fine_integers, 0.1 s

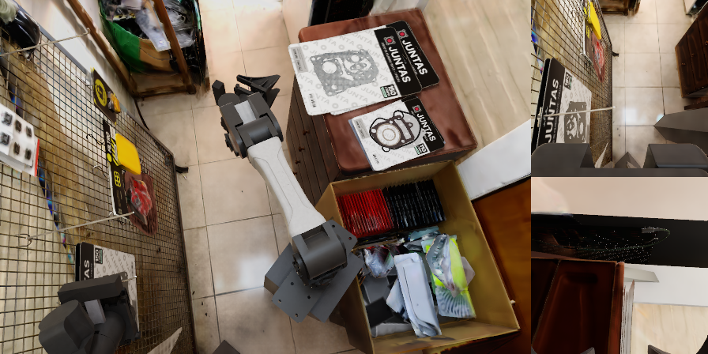R 380 -601 1, 14 -99 -7, 8 -6 99, 58. L 243 79 128, 42 -38 -82, -67 -74 0, 14. Camera 53 -116 889, 19 -26 -95, -79 -61 1
37988,-60089,97,16284,1765,508,5777,24292,7937,12806,26215,-10108,8101,1422

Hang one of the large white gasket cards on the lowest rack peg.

38284,-59835,1465,15788,1351,977,5922,24301,7946,12804,26209,-10107,8118,1428
